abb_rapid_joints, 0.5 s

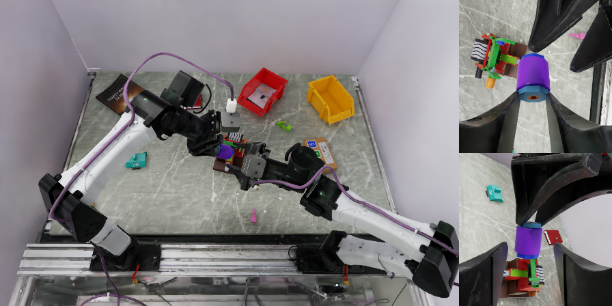R joints 52 56 37 15 -16 -42, 206 -4 272, 37 93 -5, 72 -25 65, 58. L joints -37 86 93 -64 30 43, 237 45 261, 8 -70 -71, -100 -4 -7, 32. Camera -200 28 953, 52 -3 -85, 0 -100 3
T_ROB_R: MoveAbsJ [51.7,55.8,37.1,15.3,-16.4,-41.5], vmax, fine, tool0;
T_ROB_R: g_MoveTo 57.8;
T_ROB_L: MoveAbsJ [-37.1,86.4,93.4,-63.5,30.1,43.4], vmax, fine, tool0;
T_ROB_L: g_MoveTo 32.3;

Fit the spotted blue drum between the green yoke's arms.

T_ROB_R: MoveAbsJ [52.6,57.5,38.8,19.3,-15.2,-42.6], vmax, fine, tool0;
T_ROB_L: MoveAbsJ [-36.3,84.0,97.1,-65.9,32.3,41.7], vmax, fine, tool0;
T_ROB_L: g_MoveTo 0.0;
